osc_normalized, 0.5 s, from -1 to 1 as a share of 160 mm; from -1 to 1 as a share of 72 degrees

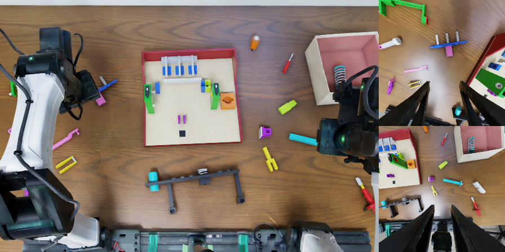R 220 -267 269, 36 -2 -93, -7 -100 0, 31. L 352 299 158, 21 8 -97, 44 -90 2, 53. Camera 24 27 900, 32 0 -95, 0 -100 0

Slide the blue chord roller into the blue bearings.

[0.000, 0.000, 0.000, 0.000, 0.000, 0.000, 0.34, 0.173, -0.026, -0.282, 0.004, 0.020, 0.070, -0.18]
